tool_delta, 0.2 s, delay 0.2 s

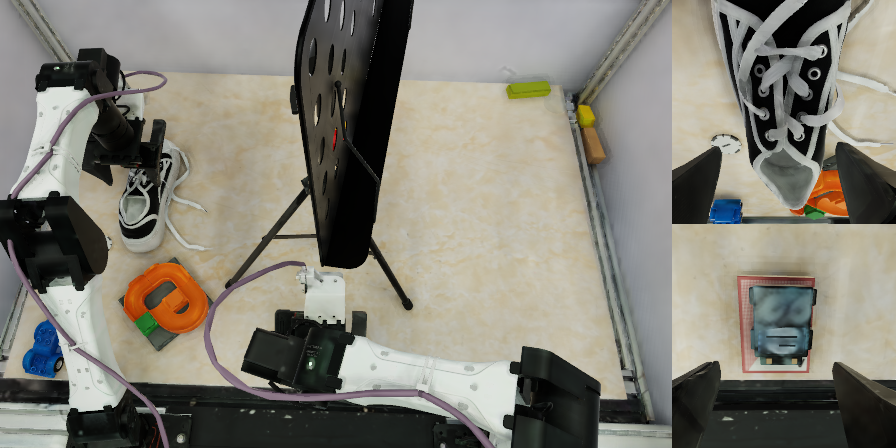R -12 800 143, 3 86 51, 100 -1 -2, 82. L -373 787 467, 0 99 10, 100 0 -2, 83. Camera 884, 1 91 42, 100 -1 0

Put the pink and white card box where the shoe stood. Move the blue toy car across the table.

R502500499500501500501 L441478461500504499501
